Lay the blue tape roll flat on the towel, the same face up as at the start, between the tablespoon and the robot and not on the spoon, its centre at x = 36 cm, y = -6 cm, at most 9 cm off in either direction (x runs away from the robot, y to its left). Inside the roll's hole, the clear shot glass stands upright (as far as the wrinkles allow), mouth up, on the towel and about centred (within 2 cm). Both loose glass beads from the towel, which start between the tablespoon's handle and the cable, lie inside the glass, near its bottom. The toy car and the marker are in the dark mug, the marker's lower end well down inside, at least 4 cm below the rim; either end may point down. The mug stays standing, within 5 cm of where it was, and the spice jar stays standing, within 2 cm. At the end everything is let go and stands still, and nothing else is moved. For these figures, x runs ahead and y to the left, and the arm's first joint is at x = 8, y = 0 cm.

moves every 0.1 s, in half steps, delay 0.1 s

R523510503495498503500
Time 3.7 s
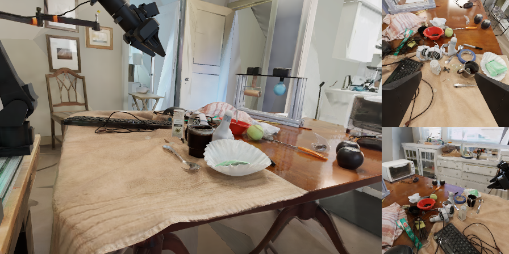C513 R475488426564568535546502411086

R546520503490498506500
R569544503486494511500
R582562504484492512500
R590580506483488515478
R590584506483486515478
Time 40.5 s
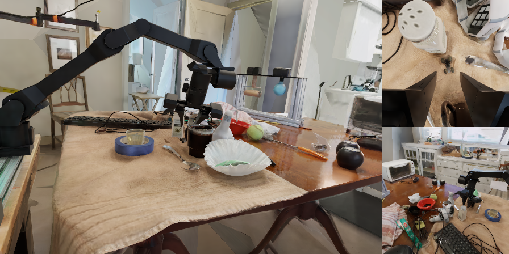C513 R500543437483593532598514511037

hold
hold
hold
hold
R498508501502492499500
R498514504502484496500
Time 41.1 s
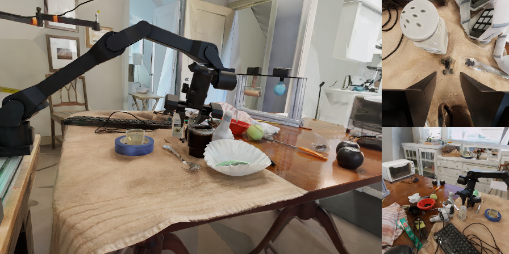C513 R500544437483593532598513516037

R496526505502476492500
R494534506504472491500
R495540508503480493500
R496540509502490496500
R497534507
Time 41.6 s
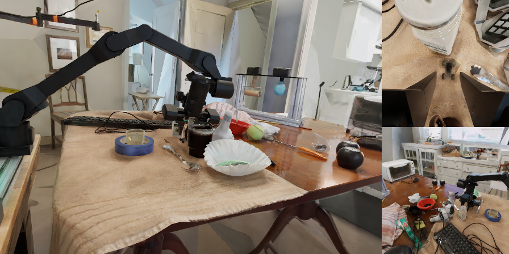C513 R499551439482593532594507533037

R499526505
R499512503
R500504500
R500502500500500500495
R500500500500500500495
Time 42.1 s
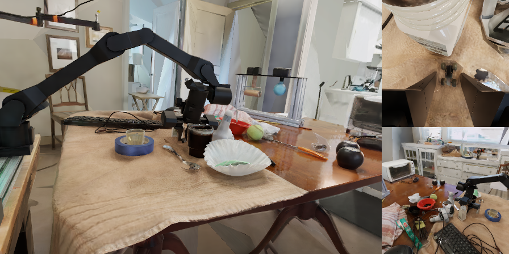C513 R498556439482593532594507534036

R500502500500500500490
R500500500500500500490
R502498499500500500495
R500500500500500500490
R500500500500500500495
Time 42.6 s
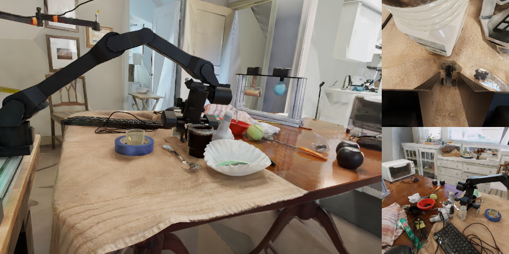C513 R498556439482593532594506534024

R499502498500500500495
R501498502499500498490
R500500500500500500495
R500500500500500500495
R500500500500500500495
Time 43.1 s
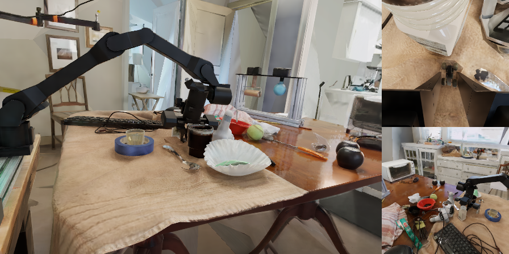C513 R498556439482593532594506534022

R498500501500500500505
hold
hold
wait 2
R503474501
R500452500498502501500
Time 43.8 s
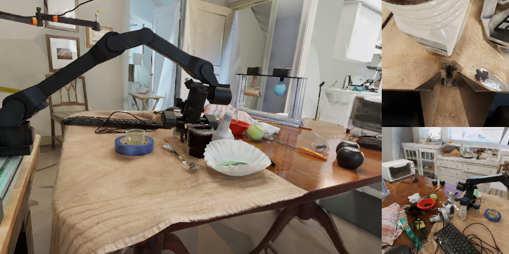C513 R498555439482593532594506534022

R500440493493522504500
R501444486485540507500
R507442477482560509500
R510440466478572511500
R515440451479588508500
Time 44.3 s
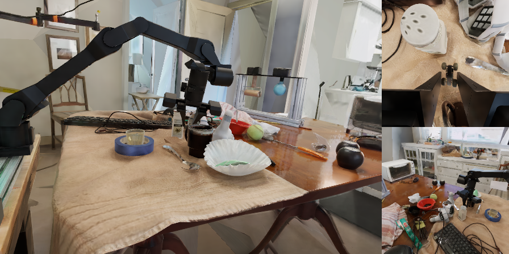C513 R500541437487596526599512503022

R519444439479596503500
R524454432484598500500
R526464426485600498500
R523480430487592498500
R522488435488582500500
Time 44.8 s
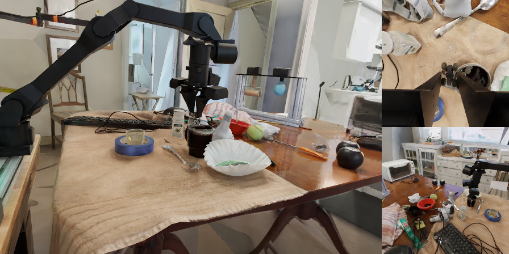C513 R505529421502599513568508427022

R517500450492564502500
R513508460494554501500
R510512470496540500500
R506512480496528500500
R503508489498514501500
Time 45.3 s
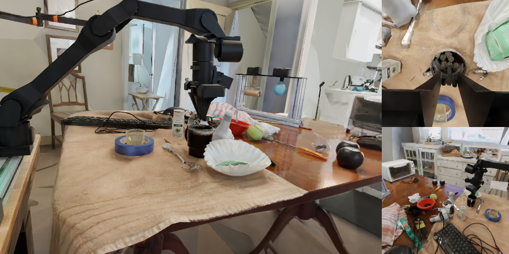C513 R509529411506600503526502403022

R501504497
hold
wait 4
R500522500499500505500
R500542500498498508500
R499552498497500511500
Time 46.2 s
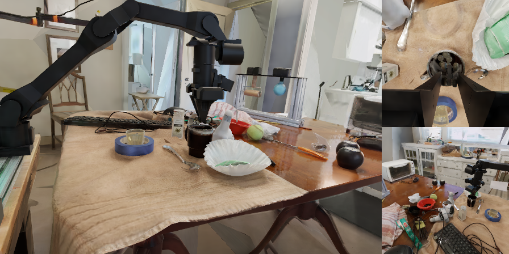C513 R510532410504600502522501402022

R502554499496500509500
R503544501
R502538499
R502520499
R500508500
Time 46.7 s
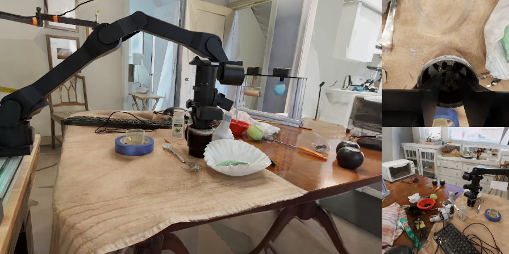C513 R509544411499600500522501403022

R500498500500500500514
R499498498501500502508
hold
hold
hold
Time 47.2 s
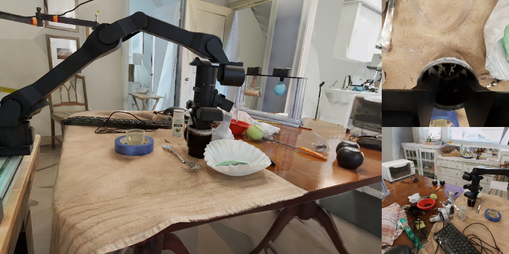C513 R509544410498600501522501402028

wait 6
R498476501499500498500
R498446501501500497500
R516432504507496484500
R533432508510490473500
R572464519515478458507
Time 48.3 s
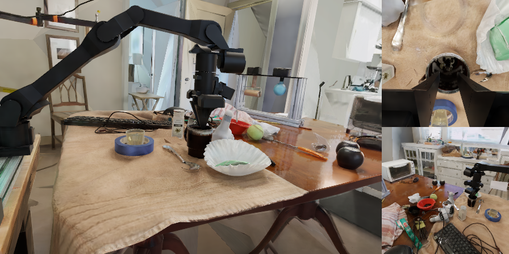C513 R511534411505600503524502403028

R602492530518468449507
R621516534518462440523
R626524534515460435519
R620528533507460435520
R611532529504464437507
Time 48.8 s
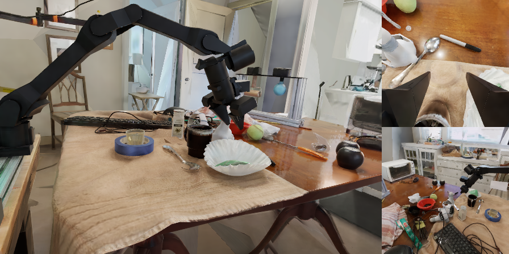C513 R538536417547585524551496414058

R590534525501470448506
R572530522499476456500
R549522515497482467500
R535516512498488473500
R518512506500494488500
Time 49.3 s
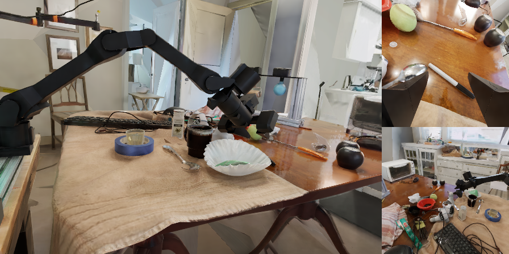C513 R556544422569562538563474427064

R505504504
hold
hold
hold
R513522502
R526542505503500498500
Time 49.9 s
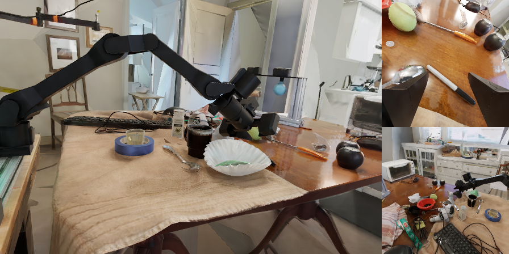C513 R558546423570559539564472428064

R524550504
R514548501
R518526503
R524506502
R528498500
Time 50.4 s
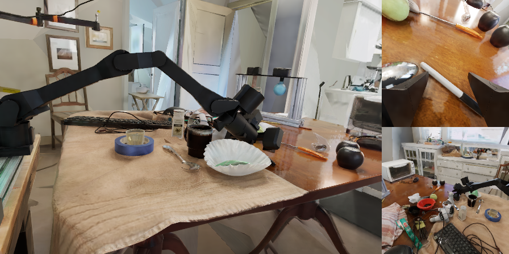C513 R563555424571558540564472428064

R528500500
R517500501
R505498504
hold
hold
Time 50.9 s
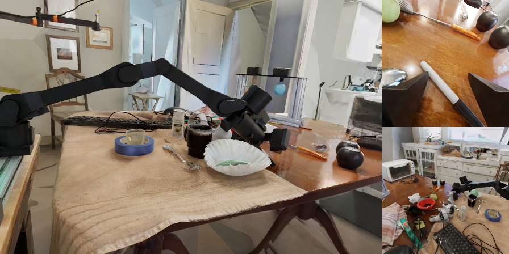C513 R567555423571558540563472428064

hold
hold
R502502496503502501494
R504508491504504502494
R502506487503506505488
R502504487503508505493
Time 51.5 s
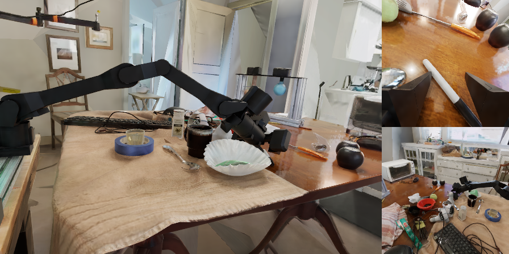C513 R568555423571558540563474426054

R500508488503508505488
R502504487504508502500
R502504487502508503488
R501506483502510503493
R501508486503510505488
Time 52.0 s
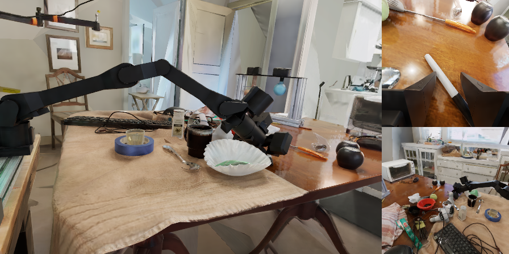C513 R568556420572560537558478422032

R500506488503508505496
R499508487503508505488
R501510486502508503494
R500508493502504503490
R500504496501502502491
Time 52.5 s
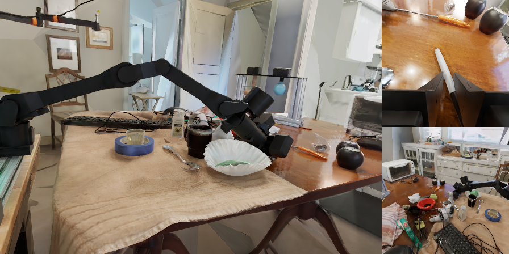C513 R568557417572560533553481418013

R497506499499502503494
R497506499499500503494
R499504498500500500495
R499506498500500500495
R498506501498500501504
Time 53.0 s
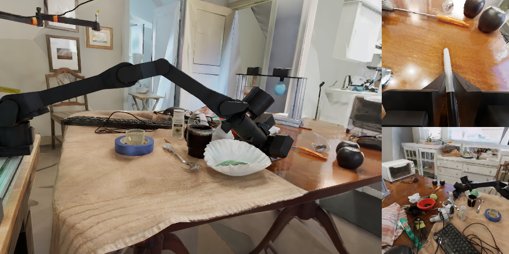C513 R568557417573561533553481417009

hold
hold
R501504497
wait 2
R490474499
R482448497497498502500
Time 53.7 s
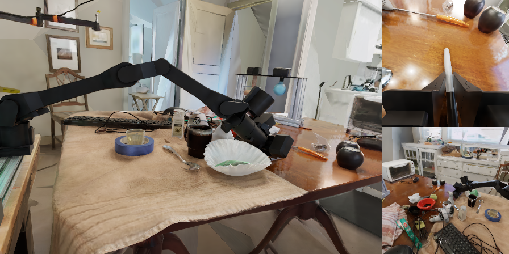C513 R568557417572561532553481417009

R463432492477494509500
R449420489460490510500
R422418484445482517500
R404422483438474521500
R391424477434468526500
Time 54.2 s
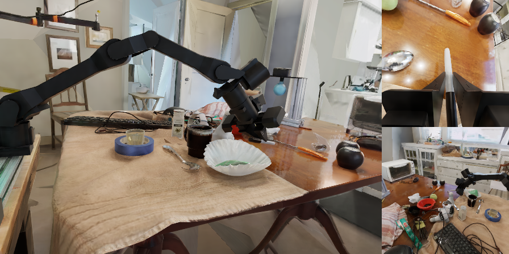C513 R555542414561577519564466431009

R388426477433464529500
R387432475434458530500
R385434476436454529500
R388444477442454532500
R393452478446454535500
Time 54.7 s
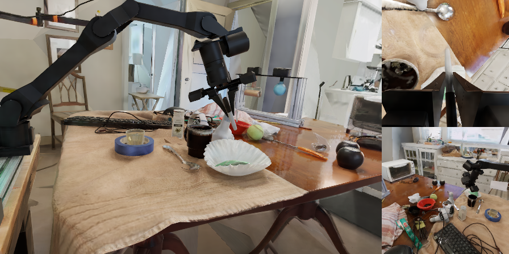C513 R527524408537592489591462484009

R413468483456460531500
R430480484464466526500
R450492490476474519500
R463496492484480512500
R484498496493490504500
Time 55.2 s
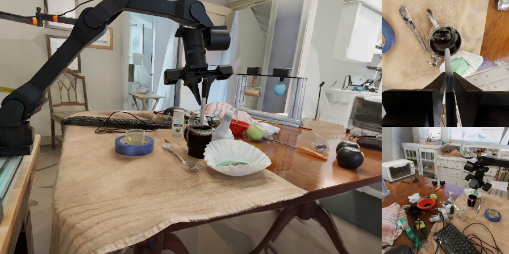C513 R508519404520593468597486522009

R495496499
R501494502
R501494502
R501492502
R501494502
R501496502
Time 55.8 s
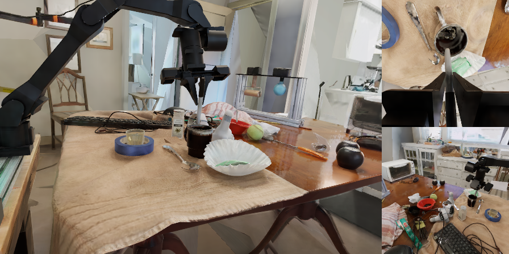C513 R506519404520592467596488525009

hold
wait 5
R504512514499500503500
R507524531499500505500
R506540536499500505500
R504550530499500505500
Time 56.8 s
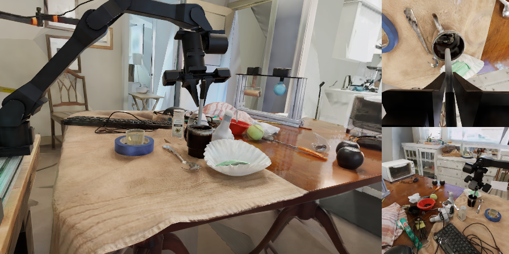C513 R507521407519592467596489525009

R504552519
R503552512498500504500
R502542508
R501532506
R501518502
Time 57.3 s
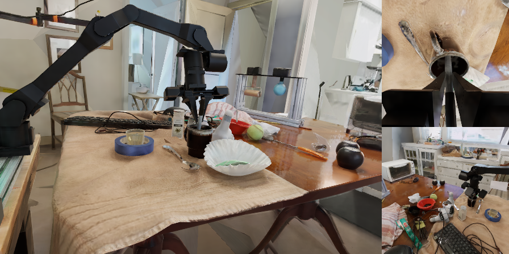C513 R508533411516593466596492525009

R501508502
R501500502500500500519
R499500503500500500519
R500500500500500500513
hold
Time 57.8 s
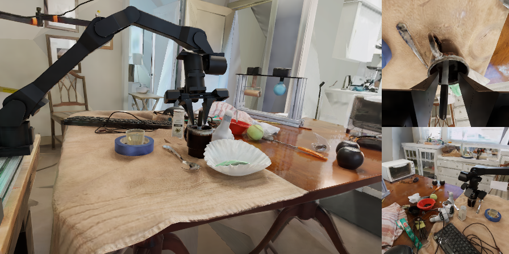C513 R508534412516593466597492525029

hold
hold
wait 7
R497482507
R492462514501500497500
R480444517502500496505
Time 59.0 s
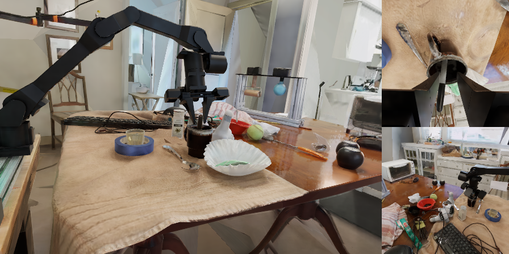C513 R508532412517593466596492525027

R468436512501502497505
R455436504501502497515
R442442497502500496512
R449460493502500499512
R463470497
